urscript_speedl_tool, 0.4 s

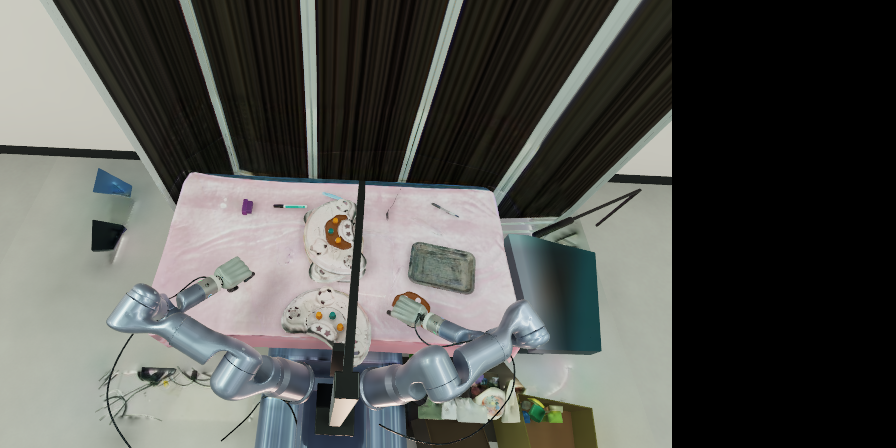R 265 1320 392, -9 98 -16, -88 0 48, 47, tips -23 89 126, -37 130 140, -40 79 98, -50 82 79, -68 78 74. L -294 1228 484, 0 100 0, 74 0 68, 25, tips -10 92 115, 6 118 139, 15 78 86, 28 81 72, 46 79 68. Camera 1382, 2 86 51, 100 -3 0

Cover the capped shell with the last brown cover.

speedl(in_tool([-0.077, -0.111, -0.001, 0.02, 0.07, -0.13]), a=5) # right
rq_move(127) # right
set_thumb([0.000, 0.000, 0.000]) # right
set_index([0.000, 0.000, 0.000]) # right
set_middle([0.000, 0.000, 0.000]) # right
set_ring([0.000, 0.000, 0.000]) # right
set_little([0.000, 0.000, 0.000]) # right
speedl(in_tool([0.000, 0.000, 0.000, 0.00, 0.00, 0.00]), a=5) # left
rq_move(181) # left
set_thumb([0.000, 0.000, 0.000]) # left
set_index([0.000, 0.000, 0.000]) # left
set_middle([0.000, 0.000, 0.000]) # left
set_ring([0.000, 0.000, 0.000]) # left
set_little([0.000, 0.000, 0.000]) # left
